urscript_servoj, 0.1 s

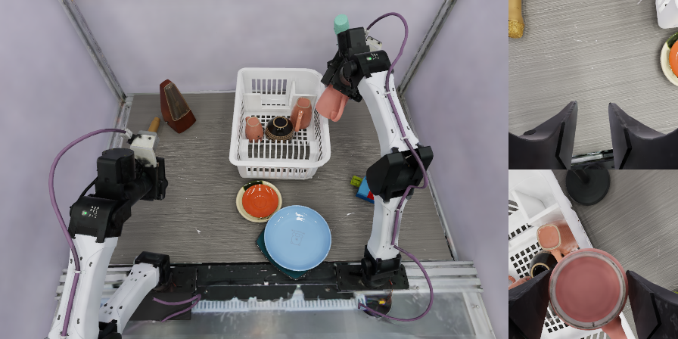R joints 11 119 132 -65 18 39, 498 -236 267, 65 -18 -74, -48 -85 -21, 72. L joints -10 43 64 -60 -1 0, 197 272 267, 76 -12 -64, -16 -99 0, 33. Camera -176 16 958, 50 1 -87, -1 -100 -2
servoj([0.1949, 2.0685, 2.3090, -1.1305, 0.3138, 0.6751]) # right
rq_move(47) # right
servoj([-0.1724, 0.7420, 1.1123, -1.0538, -0.0118, 0.0003]) # left
rq_move(161) # left

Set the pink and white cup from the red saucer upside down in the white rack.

servoj([0.2584, 2.0864, 2.3524, -0.8529, 0.0071, 0.3156]) # right
rq_move(164) # right
rq_move(162) # left
